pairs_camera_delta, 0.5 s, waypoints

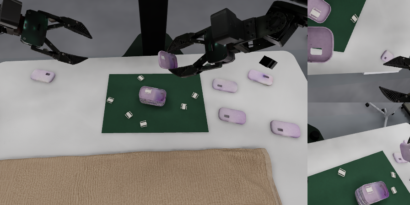R -196 -164 551, 77 14 63, -21 98 4, 59. L 47 -117 514, -76 9 65, -11 -99 2, 46. Camera 559, -1 -47 -88

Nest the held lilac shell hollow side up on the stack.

R: position x=-146 y=+24 z=+49 rotation rx=-11.7 ry=-29.3 rz=+2.7 grip=+1 | L: position x=-3 y=+54 z=+30 rotation rx=-15.8 ry=+30.7 rz=+2.3 grip=-10
